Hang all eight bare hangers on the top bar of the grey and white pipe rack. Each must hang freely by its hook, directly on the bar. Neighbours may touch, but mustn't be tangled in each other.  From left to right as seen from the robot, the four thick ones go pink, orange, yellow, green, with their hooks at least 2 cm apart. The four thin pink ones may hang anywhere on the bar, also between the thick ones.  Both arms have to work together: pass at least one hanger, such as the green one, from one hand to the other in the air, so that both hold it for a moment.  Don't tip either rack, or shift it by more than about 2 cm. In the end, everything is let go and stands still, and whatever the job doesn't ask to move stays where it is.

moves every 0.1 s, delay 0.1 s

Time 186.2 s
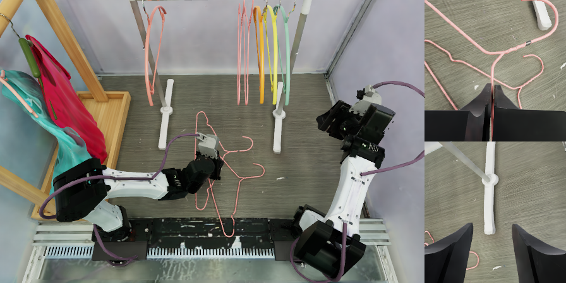C560 R589669369498546589593533485049 L507706350550540577587475457003

L507475502503500491498
L507475502503500491498
L507475502503500491498
L507475502503500491498
L507475502503500491498
L507477502503500492498
L506483502502500493498
L505490501501500496498
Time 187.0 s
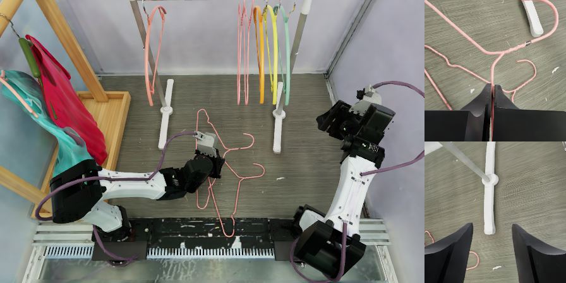C560 R589669369498546589593533485049 L508701350551536578585471457003

L504495501
L503496501
L503496500
L503496500
L503496501
L503496501
L503496501
L504490498
L505483495
L509472492503502494498
L511462490504502490498
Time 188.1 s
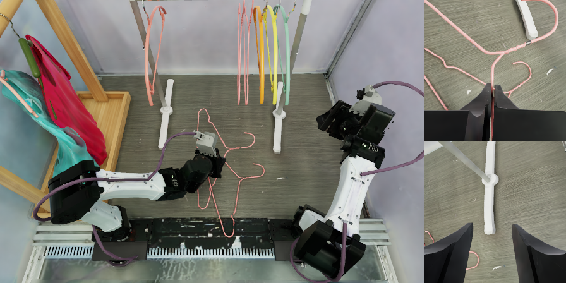C560 R589669369498546589593533485049 L509699349553534578584469456003

L512458492507502484498
L513457494508502478498
L511457497509502474498
L507462498509503473498
L504460499508504473498
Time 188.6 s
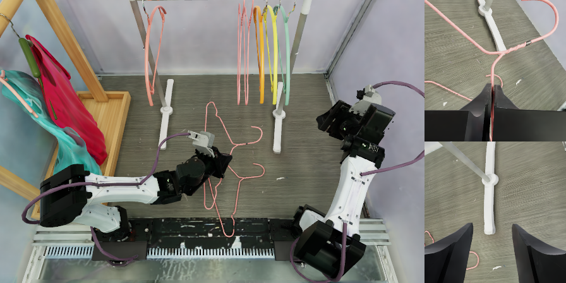C560 R589669369498546589593533485049 L513687346561519577576458450003

L504454500508505471498
L500446505508505469498
L496443510507506469498
L490438520505505469498
L487433525504506469498
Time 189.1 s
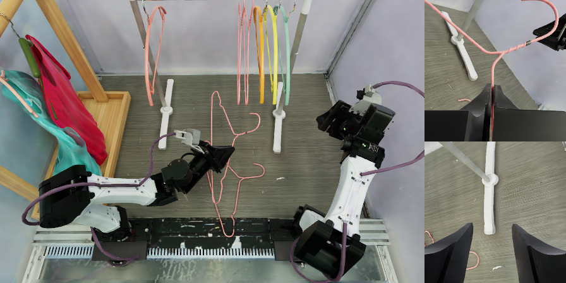C560 R589669369498546589593533485049 L513671348565489575555439444003

L487430528503507471498
L488425530502509473498
L492420531501510475498
L494419531500511477498
L501428533498512480498
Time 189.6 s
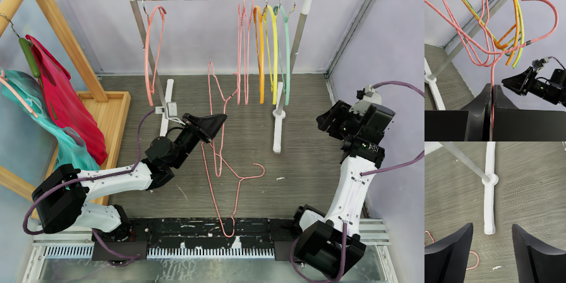C560 R589669369498546589593533485049 L506646362558466574531425441003

L509439537496512483498
L520452545494512486498
L528465552492512488498
L528478550492510492498
L522484545493508495498
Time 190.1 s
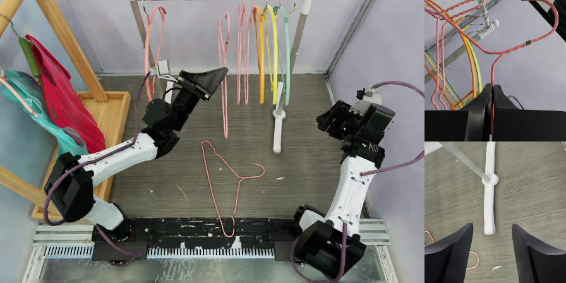C560 R589669369498546589593533485049 L507620376553451569507421439003

L515492533495506498498
L510496523496505500498
L508502517497503502498
L508504515497503503498
L507506514498502503498
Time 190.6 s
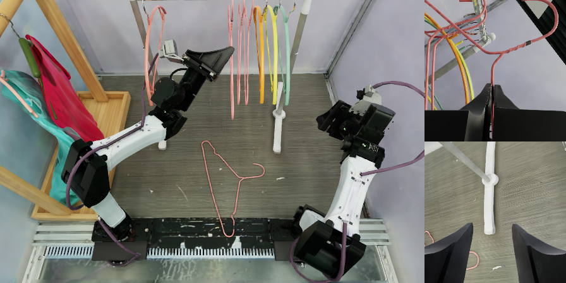C560 R589669369498546589593533485049 L511613388553449568497419442003

L506506515498502503498
L506506516498501504498
L506506515498501504498
L506505513498501503498
L505507511498501503498
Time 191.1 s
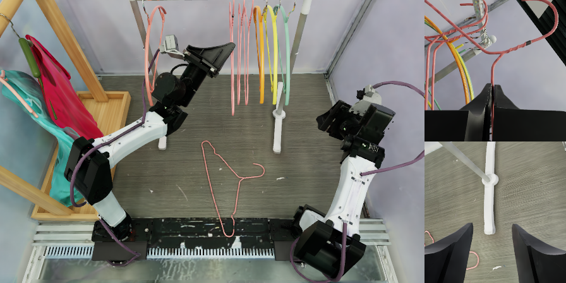C560 R589669369498546589593533485049 L511612390553450568496418442003

L505508510498501503498
L505508510499501503498
L505508510499501503498
L505508509499501503498
L505507509499501503498
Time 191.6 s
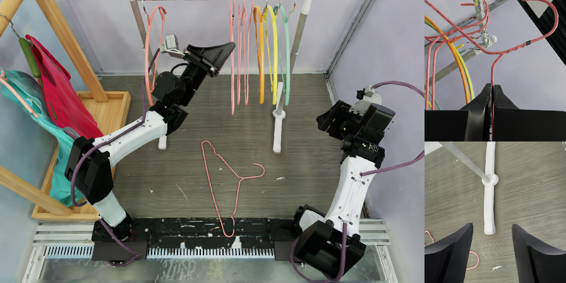C560 R589669369498546589593533485049 L511612390554450568496418443003

L504506508499500503498
L504506508
L504506509
L504506509
L504506509
L504506508
L504506508
L503506508
L503506507
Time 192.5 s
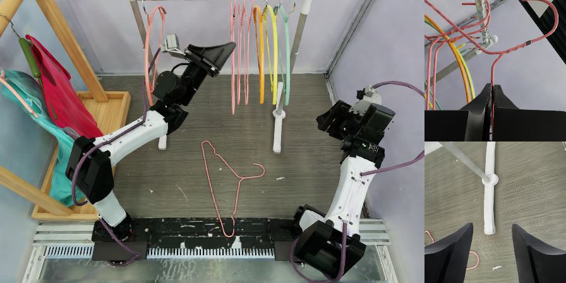C560 R589669369498546589593533485049 L512612391554451568497418443003

L503505507
L503505507
L503505506
L503505506
L503505506
L503505506
L503505506
L503505506
L502505505
L502505504
L501503502
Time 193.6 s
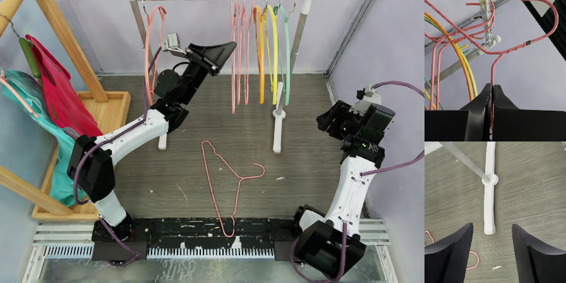C560 R589669369498546589593533485049 L512613392555452568498417444003

hold
hold
hold
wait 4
L500500508
L499500516
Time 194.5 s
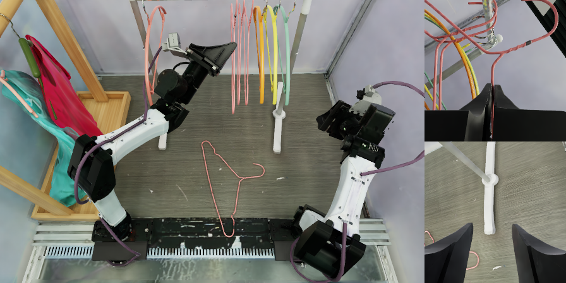C560 R589669369498546589593533485049 L513614393555452568498417444003

L499502523
L500505526
L501508524
L502508522
L502511519499503499498
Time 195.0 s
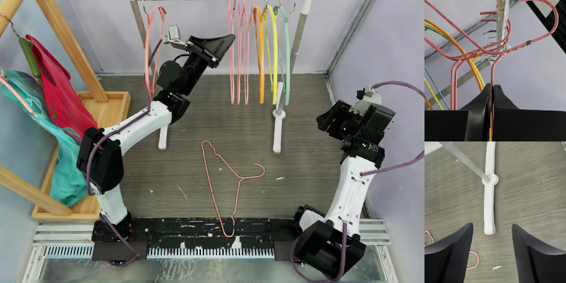C560 R589669369498546589593533485049 L512615402554452569501418443003

L501513517499503498498
L501515512499503498498
L501513507500502497498
L500508502501502496498
L499504498502502495498
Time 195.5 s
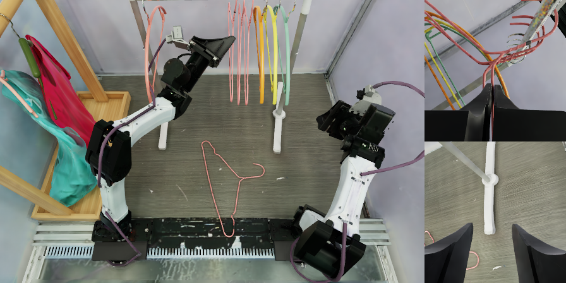C560 R589669369498546589593533485049 L513623410556455570503417445003

L498504497501502496498
L498508497500502496498
L498511498499502497498
L499515499498501498498
L500519499498501498498
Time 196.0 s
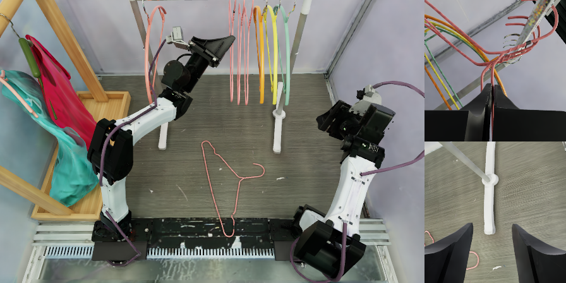C560 R589669369498546589593533485049 L513622410555452568500419442003

L500518500497501498498
L500515499498501498498
L499512499498501498498
L499509498498501498498
L499509498498501498498
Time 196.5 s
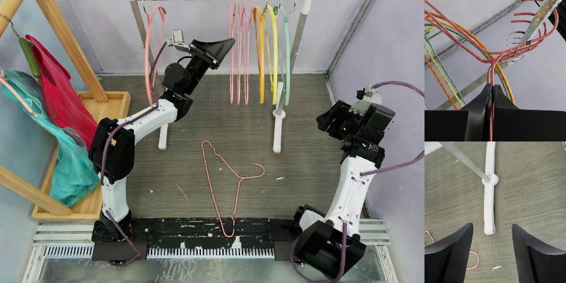C560 R589669369498546589593533485049 L513625410555451568500419442003

L499510499497501499498
L499510499497501499498
L499510499497501499498
L499510499497501499498
L499510499497501499498
L499509499497501499498
L499503498
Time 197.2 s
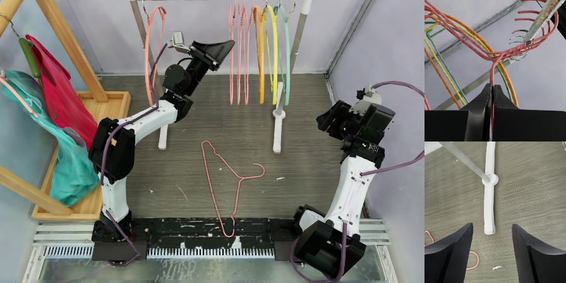C560 R589669369498546589593533485049 L513626410556452568500418443003

L500502499
L500503500
L500502500
L500503500
L500503500
L500503500
L500503500
L500503500
L500502500
L500502500
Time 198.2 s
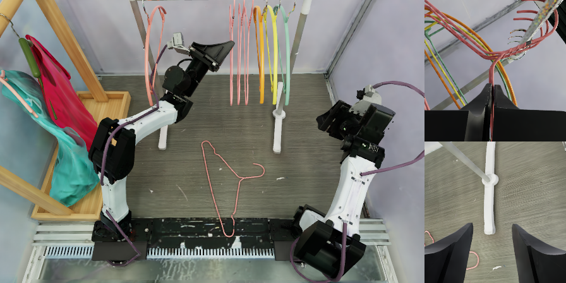C560 R589669369498546589593533485049 L512626409555451568498418443003

L500502501
L500503501
L500502501
L500502501499500500530
L500502501499500500530
L500502500499500500525
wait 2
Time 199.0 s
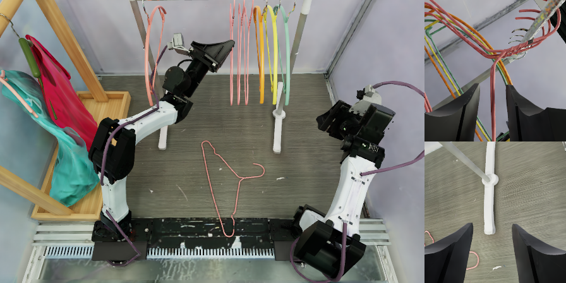C560 R589669369498546589593533485049 L513627409556452568498418443032

hold
L500498500
L496501495500500500518
L493505490500500500518
L487512479500499501513
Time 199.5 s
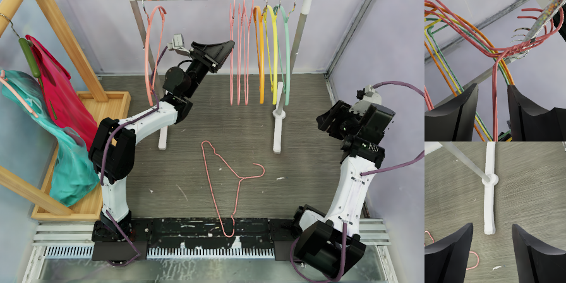C560 R589669369498546589593533485049 L513630410556454569499417445043

L481507467502499501500
L481493467505499499500
L486484461508498503500
L493484458508497507500
L496495455506497512500
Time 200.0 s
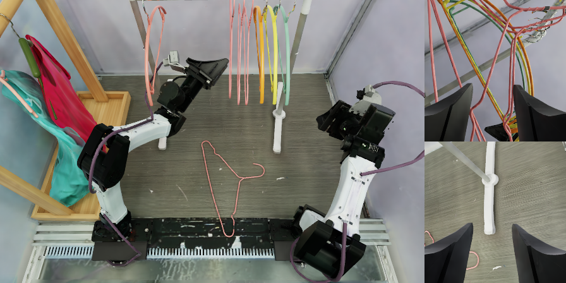C560 R589669369498546589593533485049 L508640402558461571504414450050

L502501453504496517500
L506507454502495521500
L505510467501495519500
L502515468500495522500
L498520469498494525500
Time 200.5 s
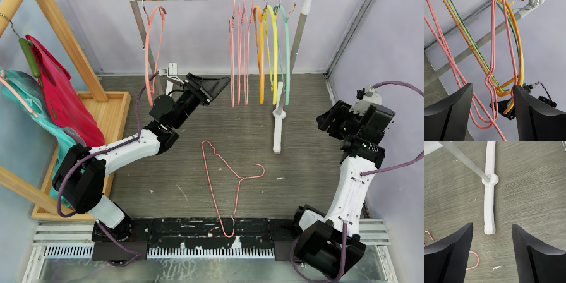C560 R589669369498546589593533485049 L508639384564469571518417447050

L497520477498494521500
L495520471497496523486
L491523472497496525486
L491536472495495530490
L492542471495496532500
